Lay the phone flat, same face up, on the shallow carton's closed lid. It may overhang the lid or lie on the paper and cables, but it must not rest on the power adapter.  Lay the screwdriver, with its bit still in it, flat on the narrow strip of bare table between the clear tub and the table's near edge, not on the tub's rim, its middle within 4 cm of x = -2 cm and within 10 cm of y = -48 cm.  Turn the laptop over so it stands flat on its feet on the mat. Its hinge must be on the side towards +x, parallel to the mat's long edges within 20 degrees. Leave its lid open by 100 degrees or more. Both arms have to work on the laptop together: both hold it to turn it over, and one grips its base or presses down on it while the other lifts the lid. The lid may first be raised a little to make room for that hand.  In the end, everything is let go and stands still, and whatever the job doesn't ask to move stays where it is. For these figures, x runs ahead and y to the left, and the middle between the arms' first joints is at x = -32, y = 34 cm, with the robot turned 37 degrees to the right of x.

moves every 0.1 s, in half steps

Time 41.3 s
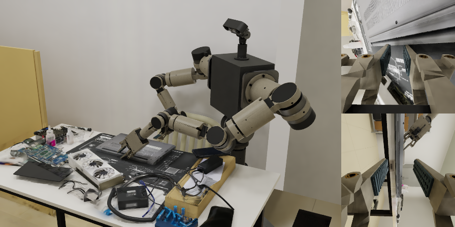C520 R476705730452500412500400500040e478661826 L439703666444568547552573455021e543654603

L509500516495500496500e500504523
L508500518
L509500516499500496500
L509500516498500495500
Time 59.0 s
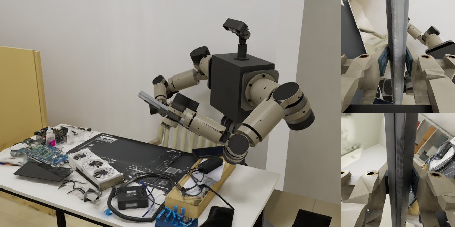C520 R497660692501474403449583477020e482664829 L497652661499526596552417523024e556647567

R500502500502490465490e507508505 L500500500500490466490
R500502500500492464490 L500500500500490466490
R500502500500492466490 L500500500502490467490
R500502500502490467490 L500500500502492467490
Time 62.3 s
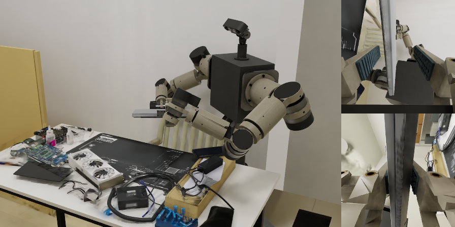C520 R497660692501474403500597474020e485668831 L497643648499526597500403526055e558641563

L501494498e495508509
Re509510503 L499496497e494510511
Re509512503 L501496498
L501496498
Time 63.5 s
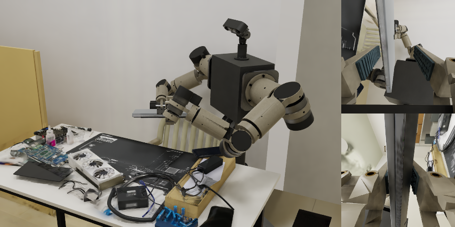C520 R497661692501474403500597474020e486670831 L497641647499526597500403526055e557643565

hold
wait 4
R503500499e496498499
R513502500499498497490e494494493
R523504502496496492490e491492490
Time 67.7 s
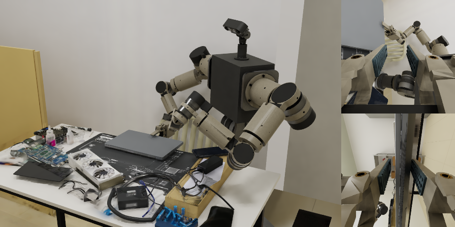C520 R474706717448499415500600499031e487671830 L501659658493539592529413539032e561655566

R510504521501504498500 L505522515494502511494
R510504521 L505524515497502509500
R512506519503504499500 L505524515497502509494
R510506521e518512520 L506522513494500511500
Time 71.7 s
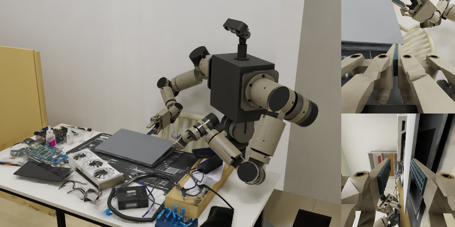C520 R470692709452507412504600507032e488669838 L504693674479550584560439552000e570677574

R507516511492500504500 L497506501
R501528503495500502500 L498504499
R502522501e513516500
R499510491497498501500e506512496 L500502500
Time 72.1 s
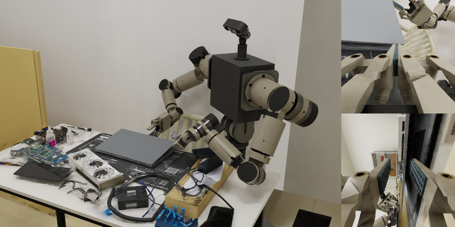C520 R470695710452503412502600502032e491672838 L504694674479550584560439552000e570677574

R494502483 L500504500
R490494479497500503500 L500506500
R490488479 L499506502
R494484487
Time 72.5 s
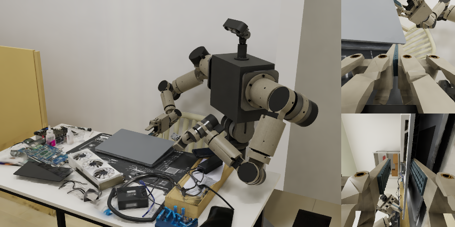C520 R468693706452500412500600500032e490672835 L504695674479551584560439552000e570678574

R498478495
R499478496
R499480496
R501484498
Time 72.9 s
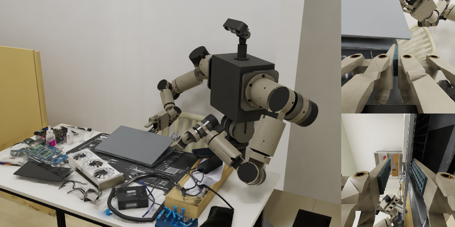C520 R468689705452500412500600500032e489671835 L504695674479551584560439552000e570678574

R501486498 Le501508509
R501490498 Le501508509
R499492497
R499490496
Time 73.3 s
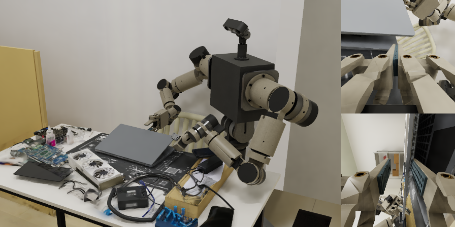C520 R467687704452500412500600500032e488670835 L504695674479550584560439552000e570678575

R499490496
R499492496
R501492498e507506505
R501492498e509508505
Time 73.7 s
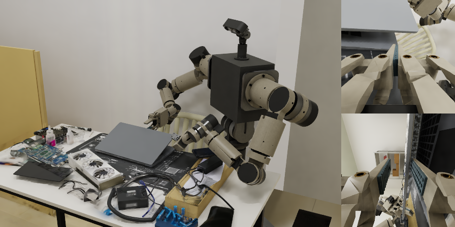C520 R467684704452500412500600500032e488670835 L504695674479551584560439552000e570679575

R499494497
R501494498
R501496498
R501496498
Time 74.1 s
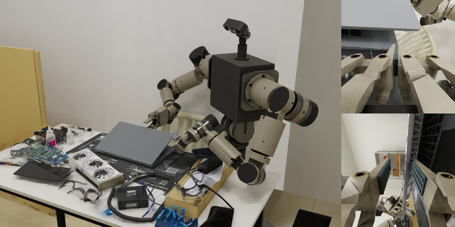C520 R467683703452500412500600500032e488671835 L504695674479551584560439552000e570679576

R501496498
R501496498
R501496498
R501496498
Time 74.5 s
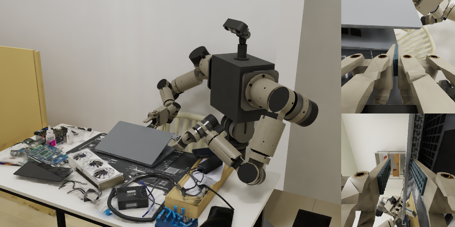C520 R466682703452500412500600500032e488670835 L504695674479551584560439552000e570679576

R501496498e508508503
R501496498e509510503
R501498498
R501498498
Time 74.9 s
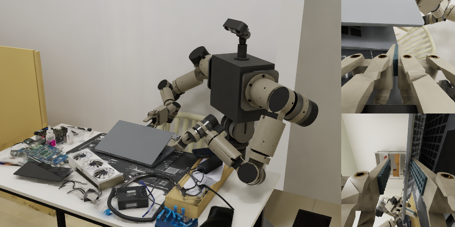C520 R466681703452500412500600500032e489671835 L504695674479551584560439552000e570679576

R503496499
R503496499
hold
hold
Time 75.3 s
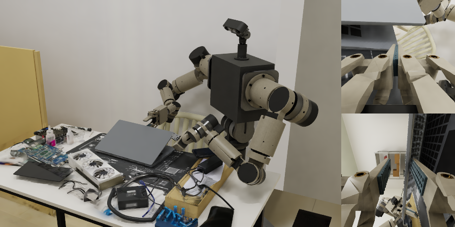C520 R466681703452500412500600500032e489671835 L504695674479551584560439552000e570679576

hold
hold
hold
R506506507501502498500 L489502500500504500500
R510510514503506499500 L480504503500508500500
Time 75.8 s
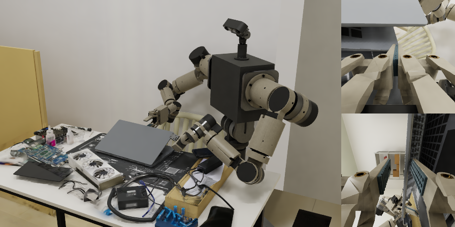C520 R467681704451501413500600501032e490672835 L502695674481551584561439550000e569678576

R511514517505506498500 L478504507
R513514517503506497500 L482504508500504500500
R507518509503504497495 L488506510
R502526501506500496495 L489506513
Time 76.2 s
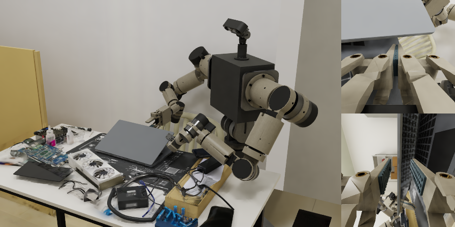C520 R469684706448505415503600504029e492674836 L499696676483551585563439549000e565676579

R500526500506500496491 L493508514
R500526500506500496493e511510504 L494508515
R501528498506500496490e511510504 L494508515
R498526499505500498494 L494506515
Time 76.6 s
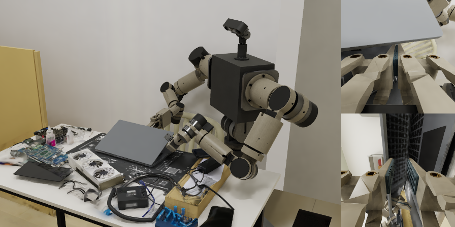C520 R469690706448510415505600508018e493675836 L497698679483551585563439549000e564677582

R500526500507500498491 L493504512
R500526500506500496494 L494502511
R499526496504500495495 L496496505
R498526495505500498500 L496492501
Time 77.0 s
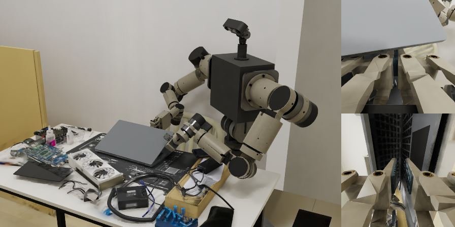C520 R468696706449514415508599512011e493676835 L496698681484551585563439549000e563676583

R498524495 L498494499
R498522495503500497500
R499520497
R499514497
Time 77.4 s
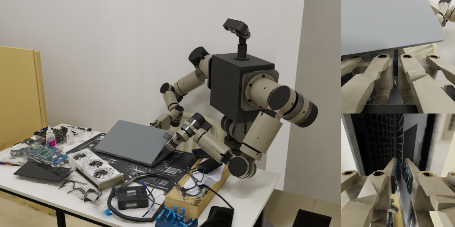C520 R468700705449517416509599514011e493676834 L496698681484551585563439549000e563676583

R499512497
R500510500
R502508501 L498494499e502504507
R502504501 L499488497e500504506
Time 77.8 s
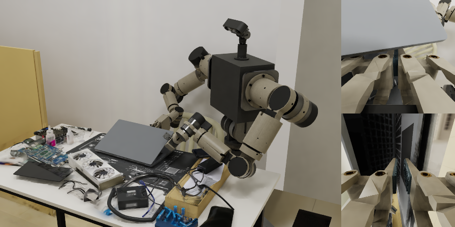C520 R468701704449516416509599514009e493677833 L496697680484551584562439549000e563676584

L498480499502498501500
L497478497502496501500
Re509506503 L498474495499496502500
Re509508503 L498472495499496502500
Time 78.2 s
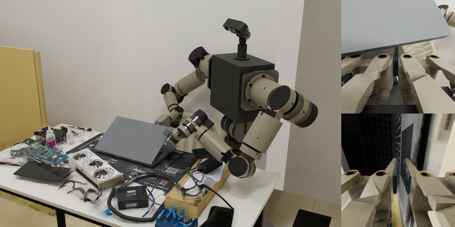C520 R468701705449516416509599514008e494677834 L496692680481551584561439550000e562676583

L496472494500496500500
L497482497
L497482497500496500500
L496476494
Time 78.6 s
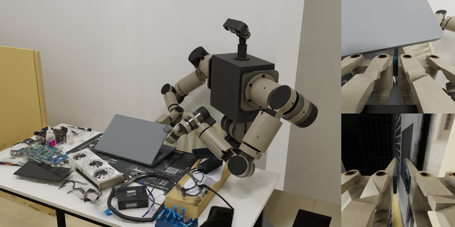C520 R468701705449516416509599514008e494678834 L495688679479551584559439552000e562674582

L495472492499496502500
L493474491
L493476489500496500500
L493476489
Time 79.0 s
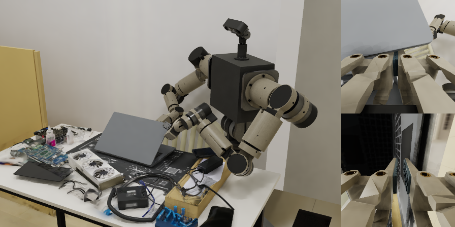C520 R468701705449517416509599514009e494678834 L494682677476551583558439554000e561672580

L493476489502496501500
L491476488502494501500
L492476486
L490476486500496500500
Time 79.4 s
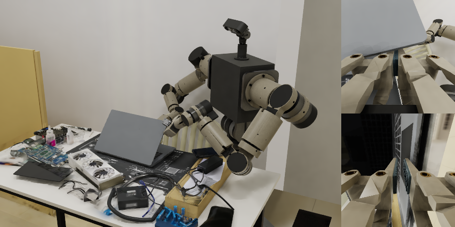C520 R468701705449517416509599514009e494678834 L492677674474550582556439555000e560670579

L488478485
L492482486
L492482486499496502500
L491480484
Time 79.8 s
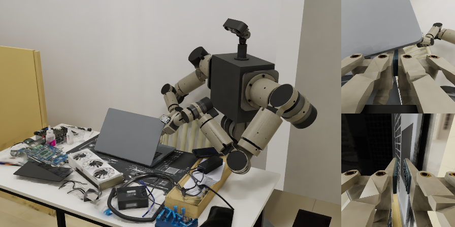C520 R468701705449517416509599514009e494678834 L490673671472550582555439557000e559667577

L489480483500496500500e495480485
L492484486
L492486486500498500500
L487484483500496500500
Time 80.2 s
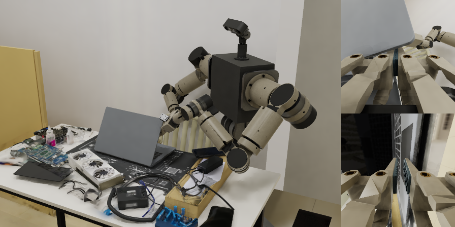C520 R468701705449517416509599514009e494678834 L489670668470550581554439558000e559664575

L488484481
L488484481500496500500
L486484480
L489486483500496500500
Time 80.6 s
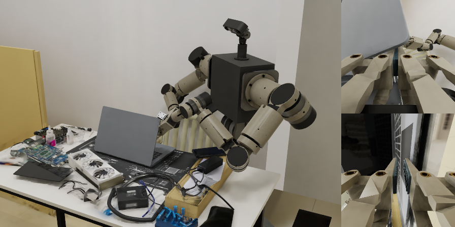C520 R468701705449517416509599514009e494678834 L486666664468550580553439559000e558661573

L489486483
Re508506503 L488488481500496500500
Re509506503 L487488478
L489488479500496500500
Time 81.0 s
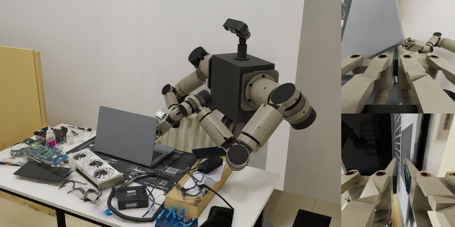C520 R468701705449517416509599514009e495678834 L484664660466550579551439560000e558659572

L487488478
L487490478500496500500
L487490478
L487492478500496500500
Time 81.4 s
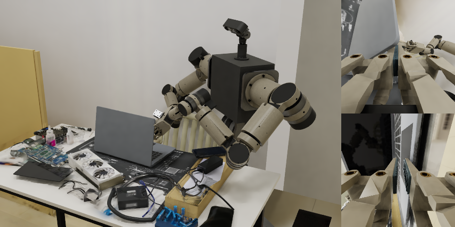C520 R468701705449517416509599514009e495678834 L481661655464550579550439562000e558657570

L485494477
L487494478500496500500
L487494478
L487494478501496498500
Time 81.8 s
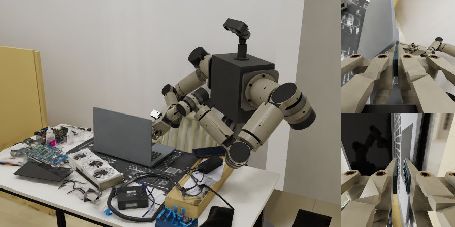C520 R468701705449517416509599514009e495678834 L478660651462550578548439563000e558655569

L486496476
L486498476500496500500
L485498477
L487498478500496500500
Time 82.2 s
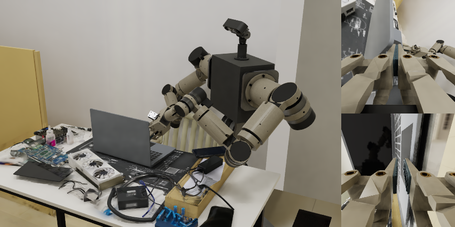C520 R468701705449517416509599514009e495678834 L475659646460550577547439564000e558654568

L487498476
L486500476500496500500
L485500477
L487502478500496500500
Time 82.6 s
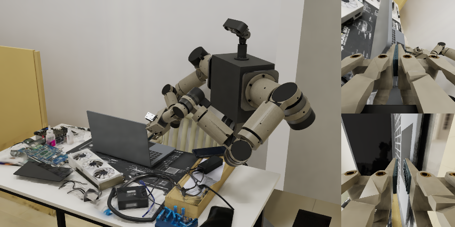C520 R468701705449517416509599514009e495678834 L472659641458550576545439565000e559653567

L486504476
L487506476
L487504478498498499500
L487504478498496499500
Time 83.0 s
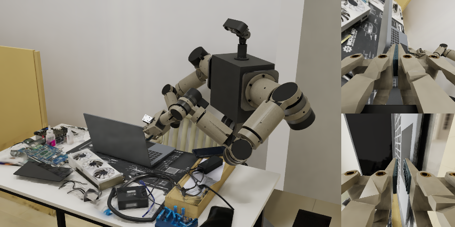C520 R468701705449517416509599514009e495678834 L469660636457550575544439566000e559651567

L487504478
L486506476500496500500
R498496499 L500494483
R498492499 L514484490
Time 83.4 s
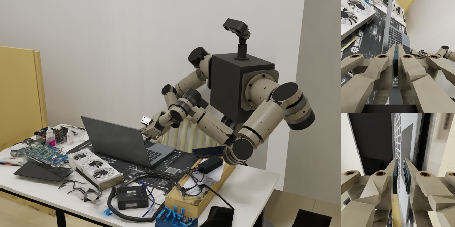C520 R468701704449517416509599514009e495678834 L468660632455550574543439567000e559651566

R500488500 L517482494
R500488500 L517480494
R498488499 L519480494
R498486499 L519480494
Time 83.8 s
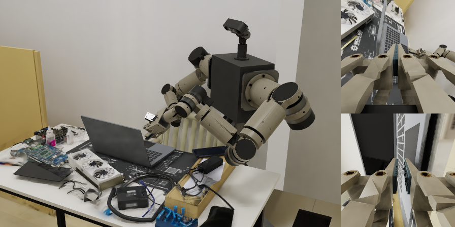C520 R468699704449517416509599514009e494678834 L472655631455550574543439567000e561649563

R498488499 L517482494
R496474494503500499509e498500495 L528468487500500500520
R493458489504502499509e490496486 L541452481500500500520
R493450485503502499516 L544448478500500500536
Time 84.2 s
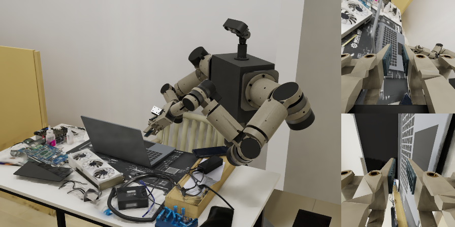C520 R467692703448519417510598516018e493677832 L480647628455550574543439567021e564647559

R492448482503502497512 L542448477500500500523
R493464489503502499519 L522472487500500500513
R498482493500500500513 L503494497
R498490495500500500508
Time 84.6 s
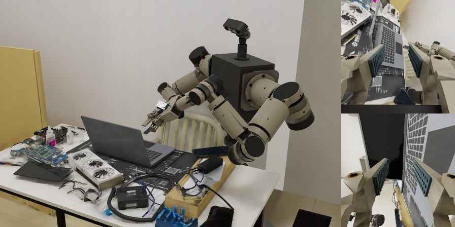C520 R465686701448521417511598518038e489674829 L483642626455550574543439567039e566644556

R499490497
R499490497e506510496
R499492497e508512495
R499494497
